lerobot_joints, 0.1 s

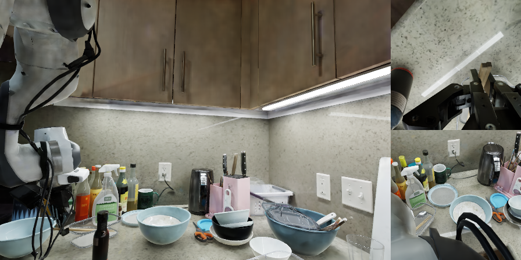R joints 9 11 29 -137 -31 157 75, 426 339 87, 22 4 -98, 17 98 8, 12. Camera -27 -302 388, 93 37 7, 37 -93 3
{"j1.pos": 9.3, "j2.pos": 11.1, "j3.pos": 28.5, "j4.pos": -137.4, "j5.pos": -30.7, "j6.pos": 157.3, "j7.pos": 75.2, "grip.pos": 13}

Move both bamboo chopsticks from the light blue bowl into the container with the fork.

{"j1.pos": 10.6, "j2.pos": 11.8, "j3.pos": 27.3, "j4.pos": -137.4, "j5.pos": -31.2, "j6.pos": 158.7, "j7.pos": 76.9, "grip.pos": 43}
